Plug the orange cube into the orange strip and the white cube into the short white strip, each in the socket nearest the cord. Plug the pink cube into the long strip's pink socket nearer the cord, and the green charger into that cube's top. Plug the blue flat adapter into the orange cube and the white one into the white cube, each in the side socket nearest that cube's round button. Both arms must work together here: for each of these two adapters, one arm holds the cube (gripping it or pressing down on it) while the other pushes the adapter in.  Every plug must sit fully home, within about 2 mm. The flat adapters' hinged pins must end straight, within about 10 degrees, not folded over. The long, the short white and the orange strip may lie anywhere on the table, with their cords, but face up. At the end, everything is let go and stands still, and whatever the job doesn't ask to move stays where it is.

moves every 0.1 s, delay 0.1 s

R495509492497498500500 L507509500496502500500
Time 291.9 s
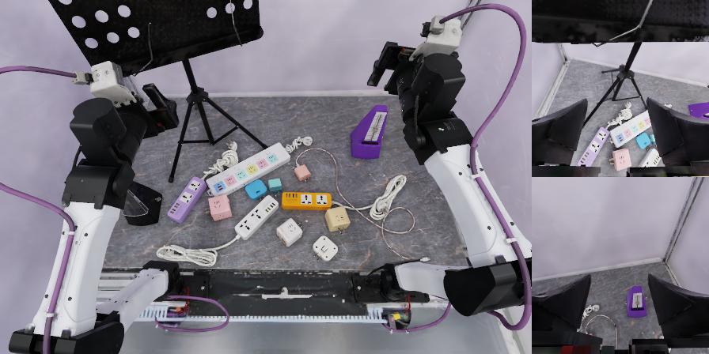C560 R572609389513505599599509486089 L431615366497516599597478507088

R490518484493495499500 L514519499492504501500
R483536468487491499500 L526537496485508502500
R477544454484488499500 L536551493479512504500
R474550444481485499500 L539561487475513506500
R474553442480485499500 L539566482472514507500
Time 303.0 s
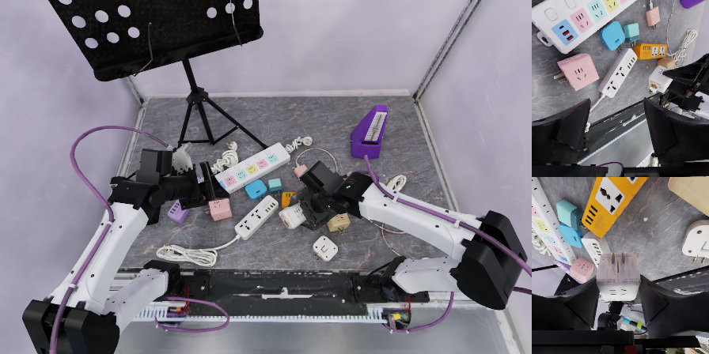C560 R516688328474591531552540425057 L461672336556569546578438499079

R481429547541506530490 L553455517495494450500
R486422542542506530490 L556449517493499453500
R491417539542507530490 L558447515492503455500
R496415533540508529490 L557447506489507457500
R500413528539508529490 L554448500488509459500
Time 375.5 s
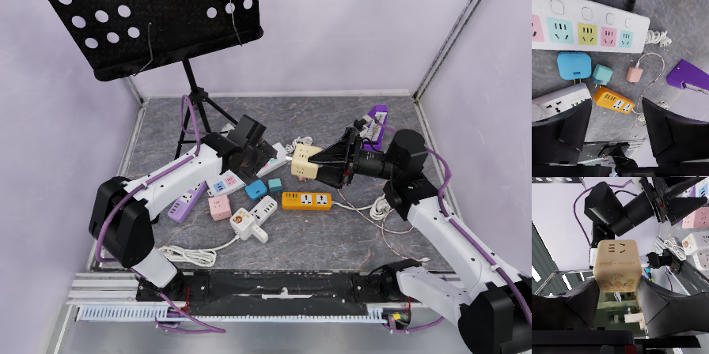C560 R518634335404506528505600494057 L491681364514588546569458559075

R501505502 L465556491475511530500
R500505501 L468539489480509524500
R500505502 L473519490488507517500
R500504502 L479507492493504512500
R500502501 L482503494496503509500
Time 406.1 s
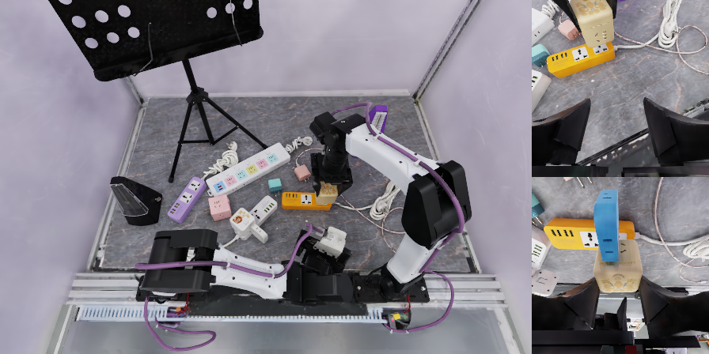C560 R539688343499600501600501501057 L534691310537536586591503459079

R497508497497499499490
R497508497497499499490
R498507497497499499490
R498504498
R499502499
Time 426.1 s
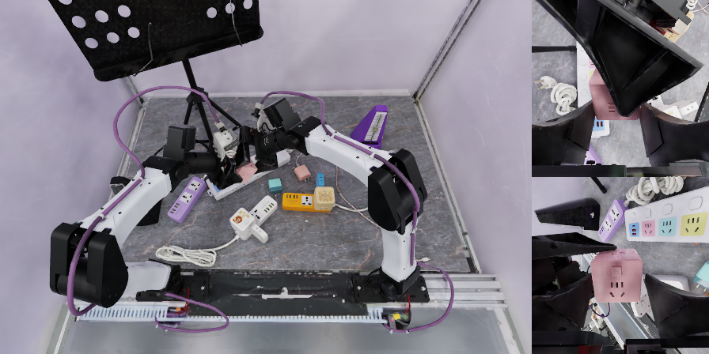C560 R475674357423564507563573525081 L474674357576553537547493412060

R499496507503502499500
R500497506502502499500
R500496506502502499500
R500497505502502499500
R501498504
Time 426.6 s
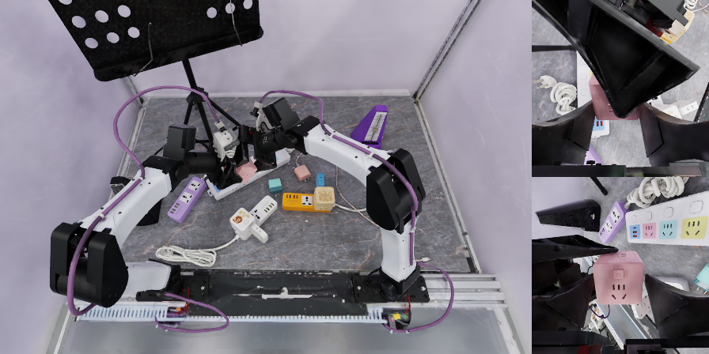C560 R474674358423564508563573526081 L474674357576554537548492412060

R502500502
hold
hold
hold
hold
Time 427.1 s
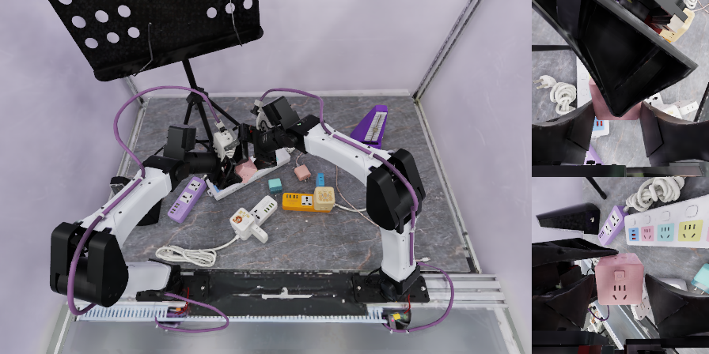C560 R475673359424564509564572526081 L474674357576554536548492412060

R500500499500500500465
R500499500500500501465
R500499500500500501475
R500499500500500501488
R500499500500500501488
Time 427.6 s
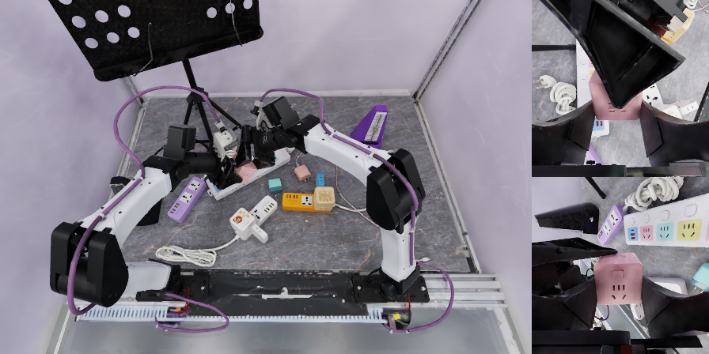C560 R475674359424565509565572526059 L474674357576554536548492412060

R500499500500500501488
hold
hold
hold
hold
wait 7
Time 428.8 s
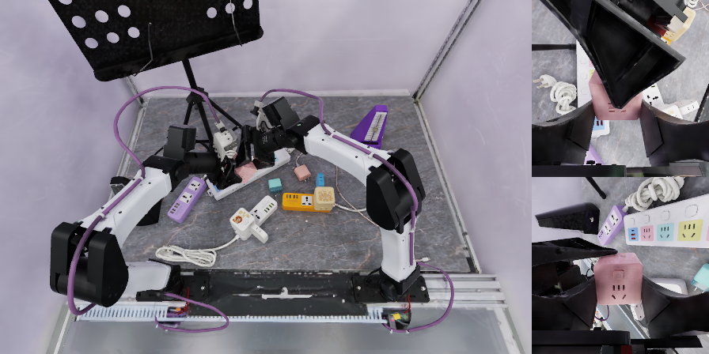C560 R475674359424564509564572526059 L473674357576554537548493412060

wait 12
L501499500500500500516
L501499500500500500516
L501499500500500500515
R500498500 L500503498
R499497500 L499505496
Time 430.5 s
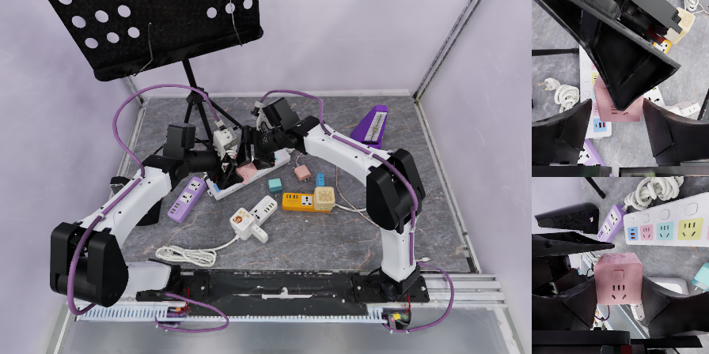C560 R475674359424565509565572525059 L474673358576553538547494412075

R499498500 L499505496
R499497500 L499505496
R500497501 L499505496
R500498501 L499505496
R500497501 L492500494
R499498500 L485495491
R500498500 L474488487500500499500
R500498500 L464479485504501498500
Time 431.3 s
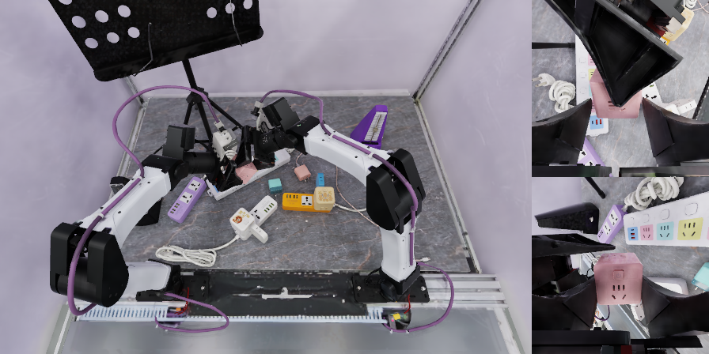C560 R475674359424565509565572525059 L472674356575555536548490413075

R502505508506500495490 L470490489509503494500
R503512516510500490490 L481507493512506491500
R509524531519501480490 L492530493511508491500
R514536543525501471490 L496543494511508492500
R523552549527501462490 L498538497513507493500
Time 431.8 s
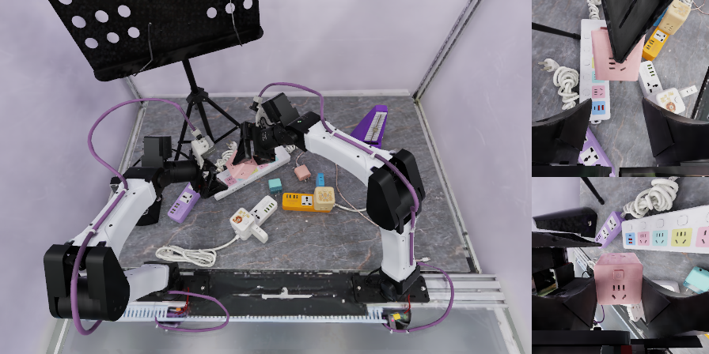C560 R475672363427567516568566534059 L462677352579548538548490413075

R532564548526501455490 L498532498515506493500
R540561543524500453490 L498521500515505495500
R544551539522499454490 L498513501514504496500
R539538531518498462490 L499503503512503498500
R533529525513499468490 L499500503509502499500
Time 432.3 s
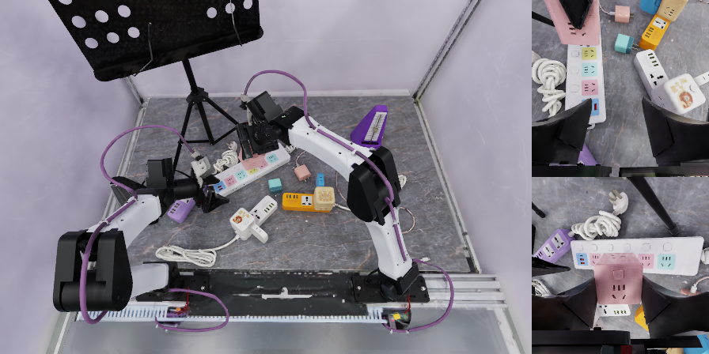C560 R482683377457582538584522549059 L462689349584539538544493411075

R526525516508500477490 L498499502507502499500
R518523510504501483490 L498500501505502499500
R514523505502501487490 L498502500504501500500
R511522503500501489490 L498503499503501500500
R509522503500501491490 L498503499
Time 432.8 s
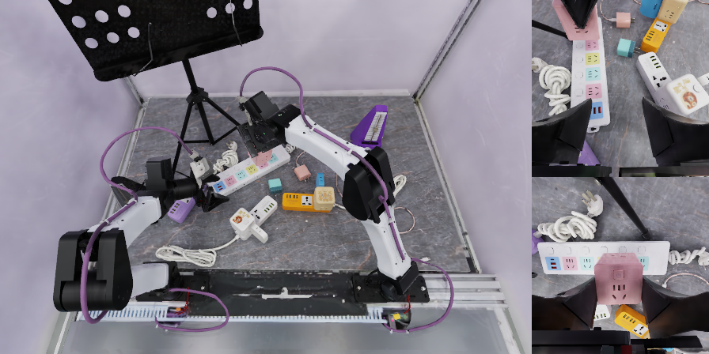C560 R488685382469584545585503552059 L462688350585536539543497410075

R509521503499502491490 L498502500
R507520503499502493490
R506515502499502494490
R503506501
R501497501
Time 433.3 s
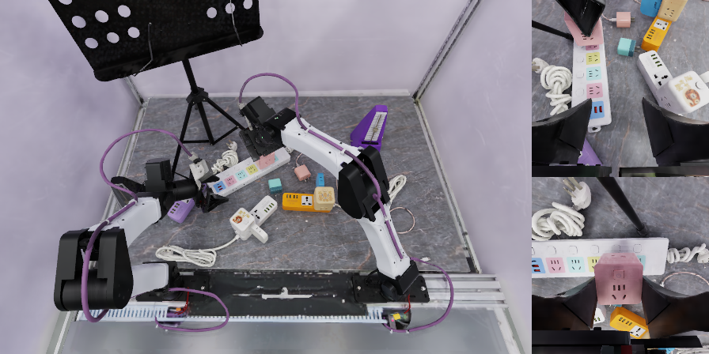C560 R490691382476587544586497551059 L461688350585535540542499409075

R499494501
R499495501
R499497500
R499497500
R499497500
R499498500
R499498500
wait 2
R498500499
R496501497500499501490
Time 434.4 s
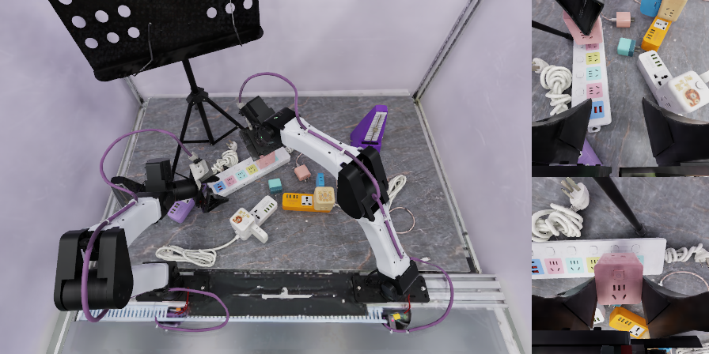C560 R490691383477586545586496551059 L461688350585535539542499409075

R495502497
R495502497
R496502497
R497502498
R498502499
R498502500
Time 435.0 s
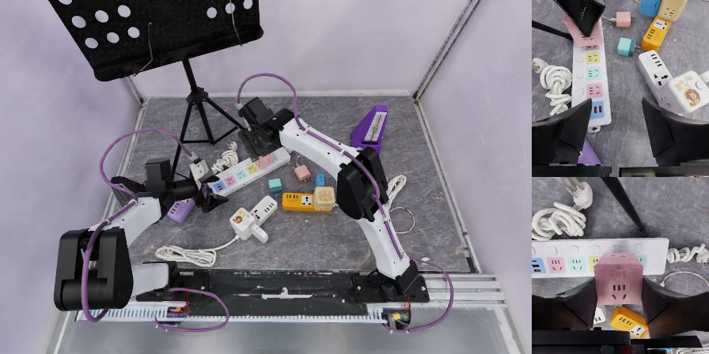C560 R489690382477586545585496552059 L461688350585535539542499409075

R498502500
R498502500
R498502500
R499502499
R499503499
R500503498
R501502498
hold
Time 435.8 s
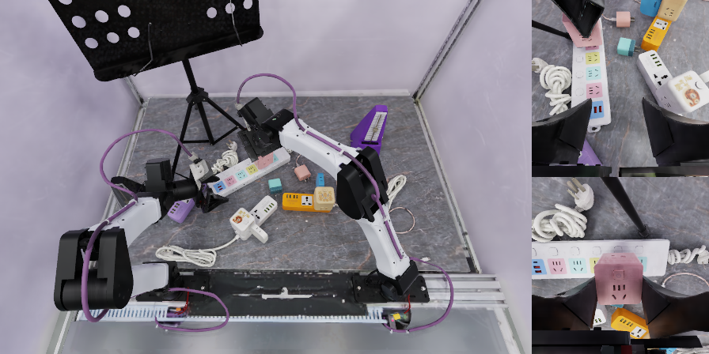C560 R489691382476586545585496552059 L461689350585535539542499409075

hold
hold
R500498500
hold
R500498500
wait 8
R500501500500499499490
R500504500
R500507500499499499490
R501510500498499498490
R501509500
R501509500
R501509500
R501509500
R501509500
R501509500
R501509500
R501509500
R501508500
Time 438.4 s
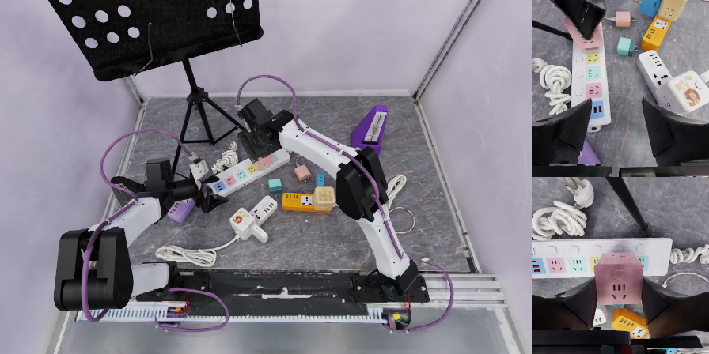C560 R489692381476587544585497552059 L461689350585535539542499409075

R500505500
hold
hold
hold
hold
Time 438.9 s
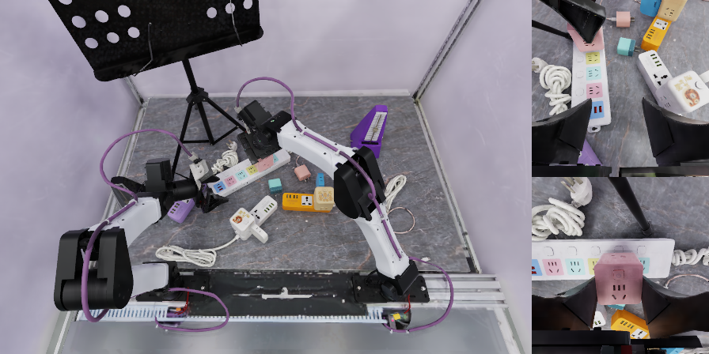C560 R489694382477587543585496553059 L461689350585535539542499409075

R501498500
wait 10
R500502500501501501490
R500505500503501501490
R503514498501501499490
R506521496499501497490
R508526493497501496490
R511535490495501494490
R514541486492501492490
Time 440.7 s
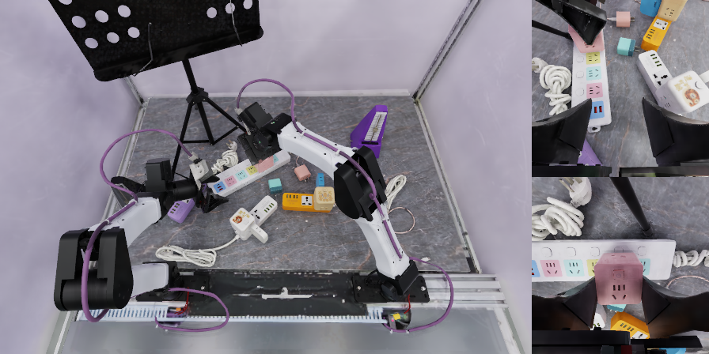C560 R489695382477587544585496553059 L461689350585535539542499409075

R517545484491501490490
R519549481489501488490
R519549481489501488490
R521552479488501487490
R523554478487501487490
R524557477487501486490
R525559475486501485490
R526560474485501485490
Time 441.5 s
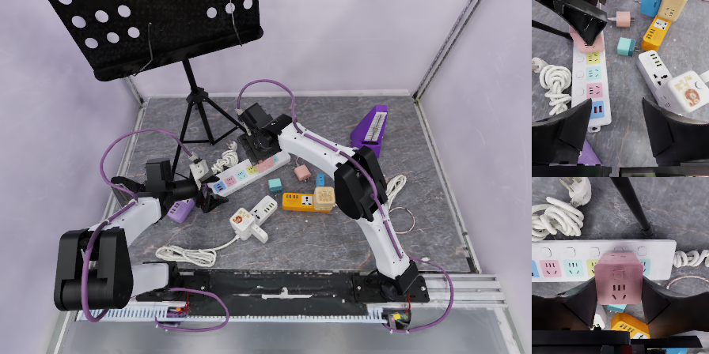C560 R489696381477587544585496553059 L461689350585535539542499409075

R500500500500500500490
R500500500
R502501501
R502502501
hold
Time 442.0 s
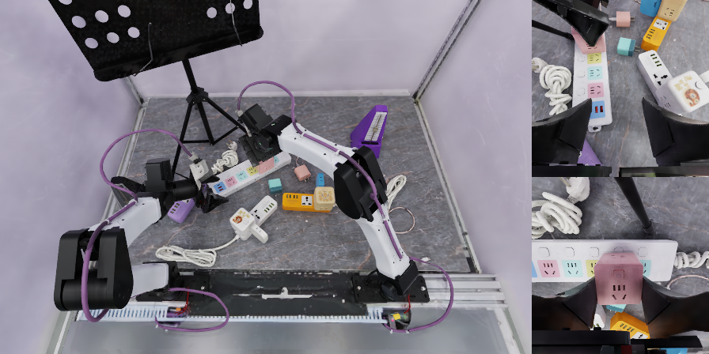C560 R489697381477587543585496553059 L461689350585535539542499409075

hold
R503509497499501498490
R506517494498501497490
R509524491496502495490
R513532489495503493490
R517538485493503491490
R521544483491503490490
R523547480490503488490
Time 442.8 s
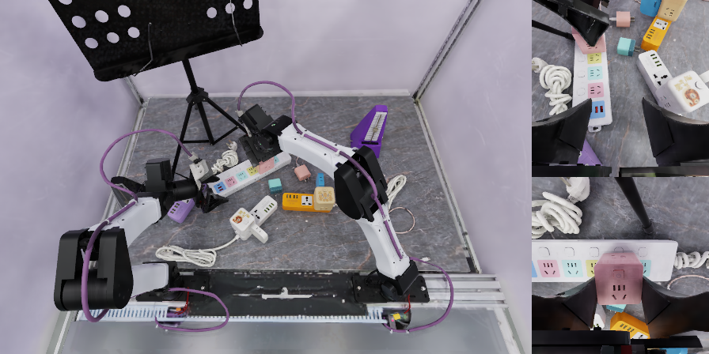C560 R489697381477587543585496553059 L461689350585535539542499409075

R523548480489503488490
R525551478488502487490
R526553477487502486490
R528556475486502485490
R528558474485502484490
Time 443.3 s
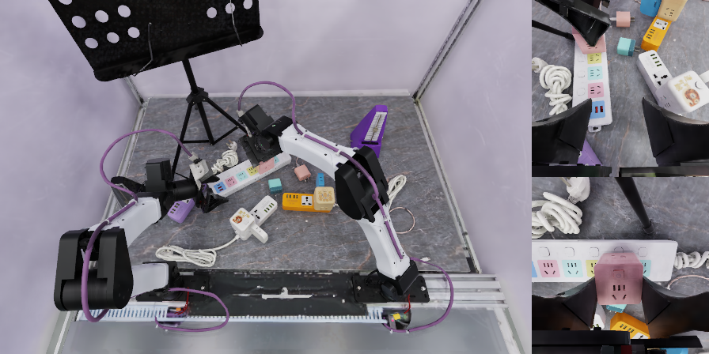C560 R489697381477587544585496553059 L461689350585535539542499409075

R529560473485502484490
R530562472485502483490
R530562472485502483490
R530562473485503483490
R530562473484503483490
R531562473484502483490
R531561473484502484490
R530561472484502484490
R530561472484502484490
R529561471484502484490
R529562472484502484490
R529562471484502484490
R529562472484502483490
R529562471484502484490
R530561472484502484490
R500500500500500500490
hold
R500502499
R502503499
R502503499
R501503499
R501503499
R501503499499500499516
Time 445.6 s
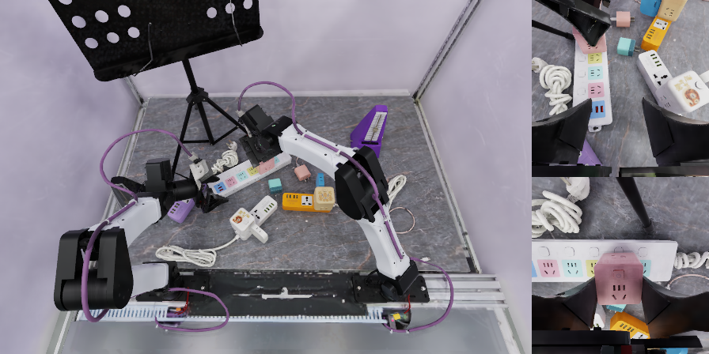C560 R489697380477587543585496553059 L461689350585535539542499409075

R501503499499500499516
R501503499499500500515
R500503501
R499503501
R498503500
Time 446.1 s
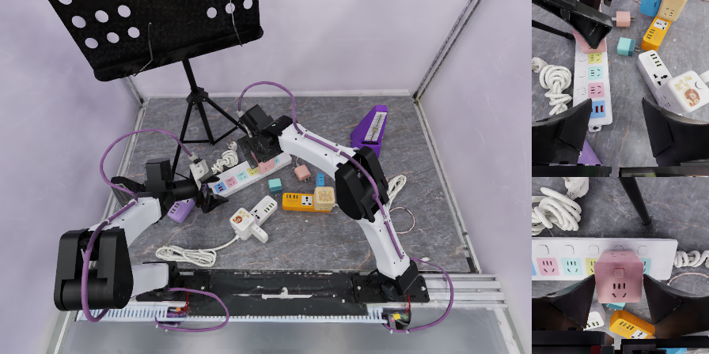C560 R490697380477588543585496553074 L461689350585535539542499409075

R498503500
R499503501
R499503501
R502492495
R506481489
R512465475500502499500
R518447462500504500500
R519458444501511501489
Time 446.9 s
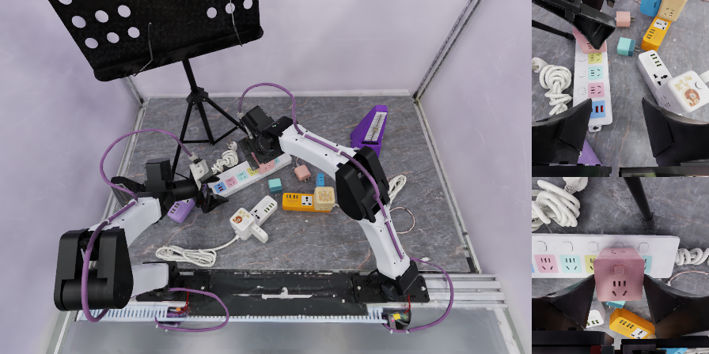C560 R491696377478589541585496553074 L461689350585535539542499409075

R517478433501518502489
R522511450501527502492
R523534477502533502500
R521533506504532503500
R520521521506529504500
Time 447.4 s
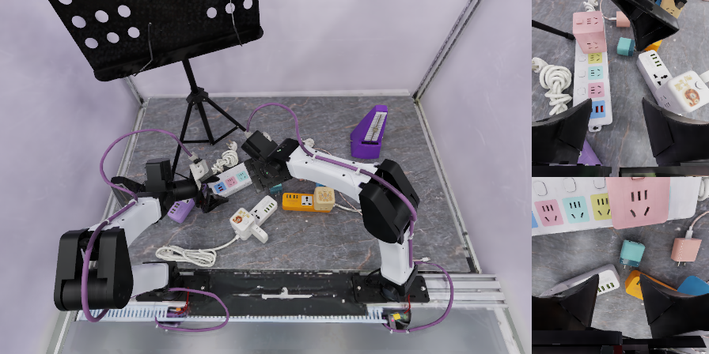C560 R497696355486590541592496539064 L461689350585535539542499409075

R511505523507520504500
R508502518506514503500
R507502510504509500500
R508503506502506499500
R509503505501505498500
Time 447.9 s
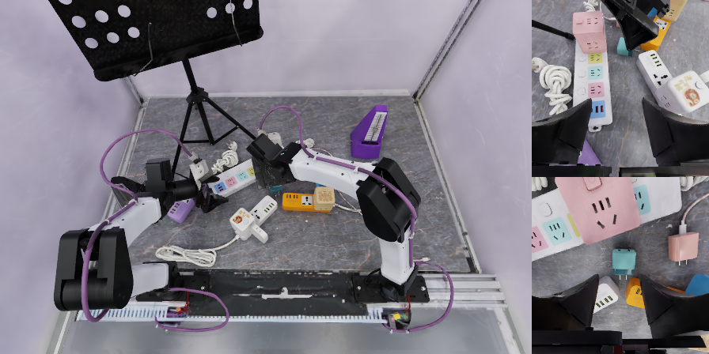C560 R499699360489588547597499523064 L461689350585535539542499409075

R509504504501505498500
R509504503501505498500
R507503502501503498500
R504502501
hold
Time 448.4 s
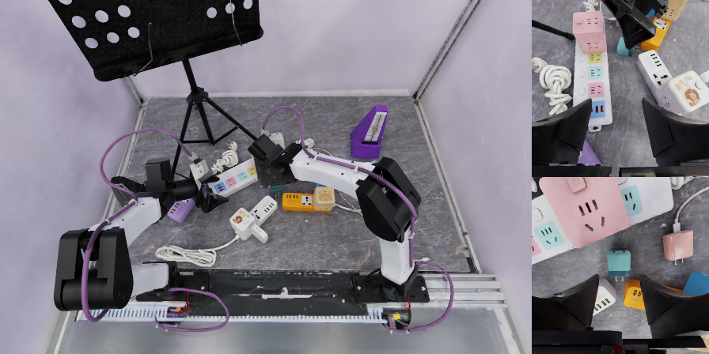C560 R501699361493587549598498519064 L461689350585535539542499409075

hold
hold
hold
R499508501
R498515502
R498522503499499501500
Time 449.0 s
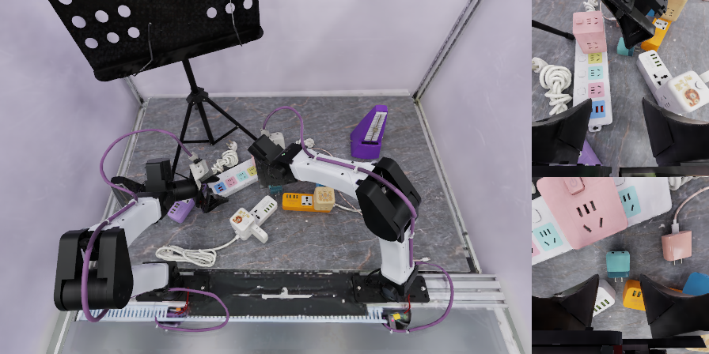C560 R501700361493587549598497518064 L461689350585535539542499409075

R497525504
R496521504
R494516504500498503500
R493510503500498503500
R494507502500497503500
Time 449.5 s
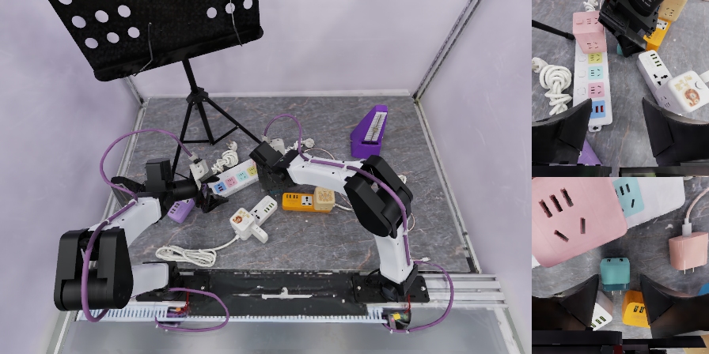C560 R502709362495587548598496517064 L461689350585535539542499409075

R494504501499497502500
R495502499499497502500
R495501498498497501500
R495500498498497501500
R495500498498497501500
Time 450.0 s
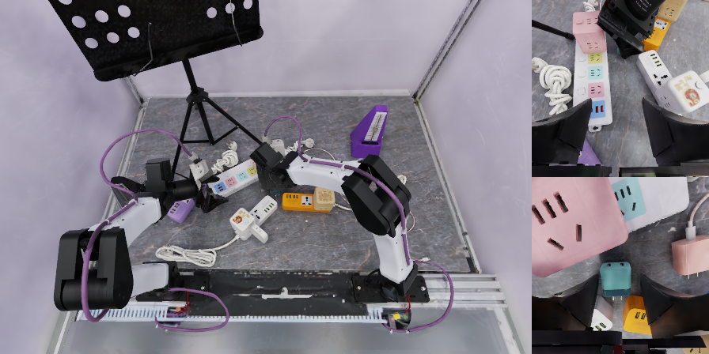C560 R501711363494587549599497517064 L461689350585535539542499409075

R495499498499497501500
R495498499499497501500
R496497499
R496497499
R497497500
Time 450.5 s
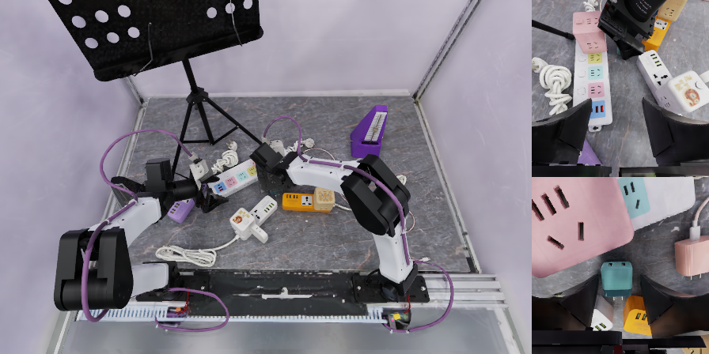C560 R501711362493588548598498519064 L461689350585535539542499409075

R498497501
R499497501
R500498501
hold
hold
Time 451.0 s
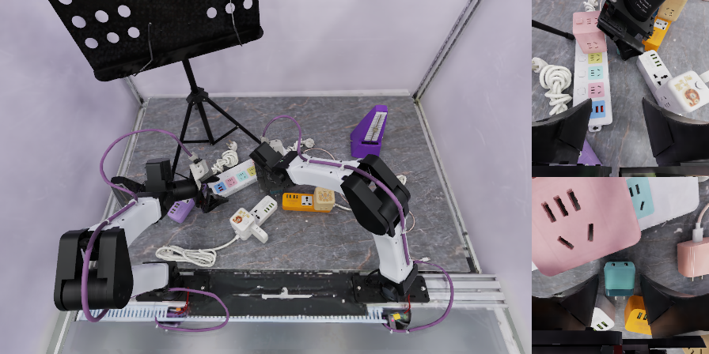C560 R500711362491588547598499520064 L461689350585535539542499409075

R501499500500501500464
R501500500500501500464
R501500500500501500473
R500499501501501500488
R500499501501501500488
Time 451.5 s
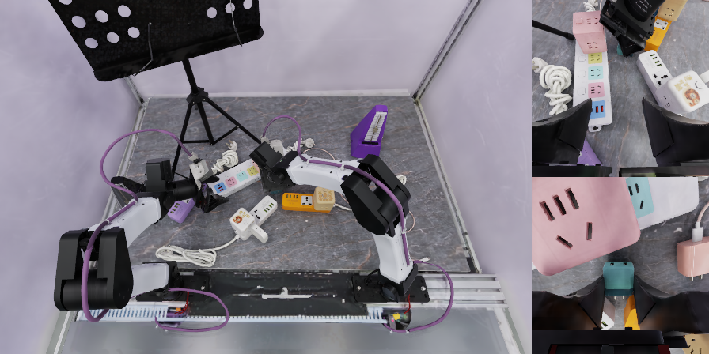C560 R500711362492588547598499520041 L461689350585535539542499409075

R500499501501500500488
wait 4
R500489501 L506492505494501498474
R499478501 L512485510488502497474
R502457500502497503490 L525470517477504495480
R504438499505493505490 L536458521468506493500
R512425493511484510490 L546454515459506493500
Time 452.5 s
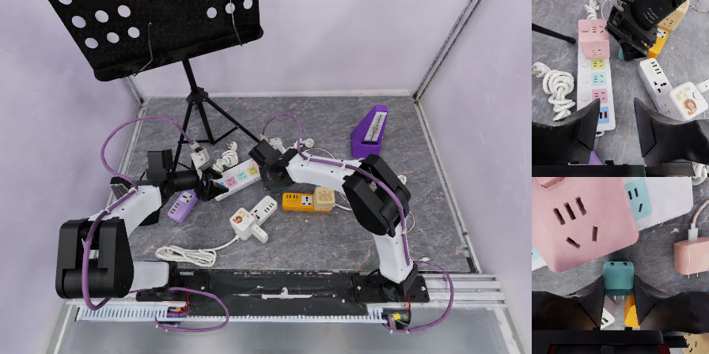C560 R500707362492588547598498520041 L464683355586537535541489409050

R517420490516476514490 L548457506453505494500
R523430484521470515490 L552465494447505496500
R522440483525467514490 L555470487443505498500
R515452484527468512490 L558476481441505501500
R510457485529469511490 L559480476440505503500
